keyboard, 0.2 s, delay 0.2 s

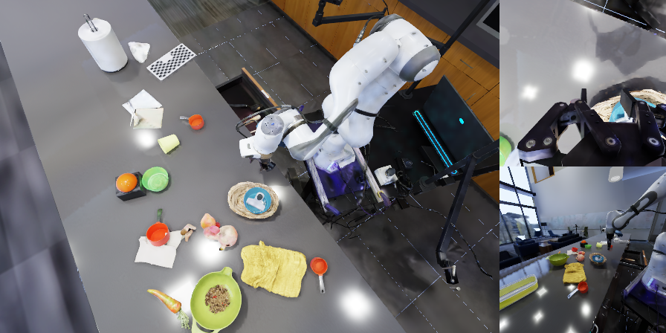R 31 973 474, -11 99 10, 79 15 -60, 48. Camera 1119, 0 90 43, 100 0 0

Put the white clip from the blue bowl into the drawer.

> d10 f3 s41 q4
